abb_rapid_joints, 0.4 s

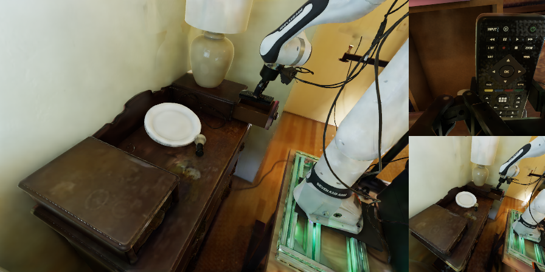R joints -21 -4 -27 -147 9 151 -50, 336 -349 151, 18 -3 -98, 9 100 -2, 57. Camera 225 557 604, 28 -71 -64, -89 -44 9
MoveAbsJ [-20.9,-4.4,-27.0,-146.5,8.9,151.3,-49.8], vmax, fine, tool0;
g_MoveTo 57.2;

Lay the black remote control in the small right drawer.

MoveAbsJ [-23.0,0.9,-30.4,-139.1,15.0,145.7,-63.5], vmax, fine, tool0;
g_MoveTo 16.9;
